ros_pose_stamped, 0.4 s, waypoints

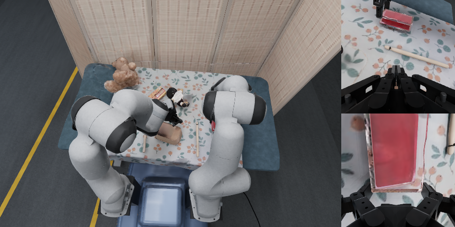R 497 -347 38, -3 28 -96, 1 96 28, 83. L 387 -88 125, 6 -68 -73, -95 -26 16, 1. Camera -153 -41 1196, 48 1 -88, 4 -100 1
right_pose: {position: {x: 0.4965, y: -0.3472, z: 0.0382}, orientation: {x: -0.005, y: -0.990, z: -0.139, w: 0.013}}
right_gripper: {position: 0.0828}
left_pose: {position: {x: 0.3874, y: -0.0876, z: 0.1247}, orientation: {x: 0.757, y: -0.541, z: 0.239, w: 0.277}}
left_gripper: {position: 0.0011}

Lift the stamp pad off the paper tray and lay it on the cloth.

right_pose: {position: {x: 0.5021, y: -0.3508, z: 0.0215}, orientation: {x: -0.001, y: -0.990, z: -0.139, w: 0.000}}
right_gripper: {position: 0.0428}
left_pose: {position: {x: 0.4039, y: -0.1602, z: 0.1168}, orientation: {x: 0.665, y: -0.622, z: 0.289, w: 0.295}}
left_gripper: {position: 0.0000}
